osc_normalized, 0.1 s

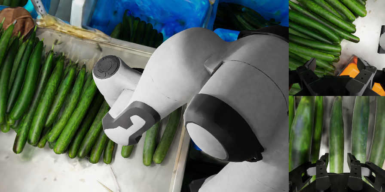R 282 -77 357, -15 -16 -97, -48 -85 22, 40. L 331 285 632, -1 1 -100, -100 -1 1, 85. Camera -29 -37 1440, 33 -7 -94, -21 -98 0

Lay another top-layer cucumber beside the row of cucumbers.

[0.031, 0.028, 0.110, 0.002, 0.003, -0.001, 0.07, 0.000, 0.000, 0.000, 0.000, 0.000, 0.000, -1.00]
